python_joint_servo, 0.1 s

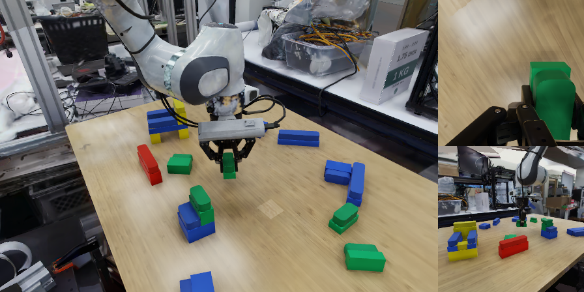R joints 7 22 3 -128 -1 152 -47, 546 97 59, 2 0 -100, -84 54 -2, 31. Camera 222 -383 512, 44 71 -56, 83 -55 -5
arm.servo_j([0.130, 0.376, 0.045, -2.226, -0.023, 2.646, -0.826])
arm.gripper.move(0.031)

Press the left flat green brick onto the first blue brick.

arm.servo_j([0.210, 0.289, 0.042, -2.225, -0.016, 2.532, -0.606])
arm.gripper.move(0.000)
